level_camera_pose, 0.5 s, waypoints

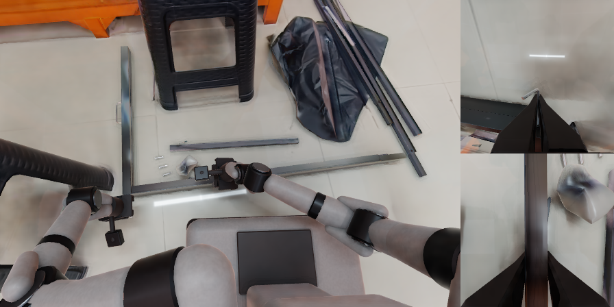R -13 891 184, -44 90 -6, -14 0 99, 28. L -290 892 81, 16 99 0, -98 16 -14, 3. Camera 929, 4 95 30, 100 -5 0
R497723296456590494486500599028 L428723270516599500402516486003

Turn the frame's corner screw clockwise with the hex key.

R496723295456590493485500599000 L427722272478597495403478487000
